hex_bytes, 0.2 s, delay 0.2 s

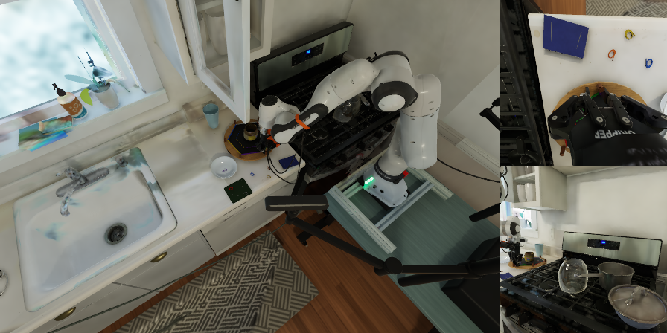R 89 1017 732, 3 100 -2, -83 1 -56, 34. Camera 1056, 0 85 53, 100 0 0

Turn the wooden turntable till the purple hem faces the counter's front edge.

7DA7947F88028057869DF
